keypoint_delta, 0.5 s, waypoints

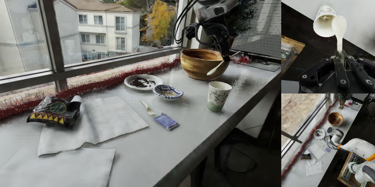R 340 161 648, 52 85 -6, 18 -5 98, 10. Camera 384, 2 45 89, 100 -3 0

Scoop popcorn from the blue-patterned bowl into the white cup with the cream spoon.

R494517533397533521398535500
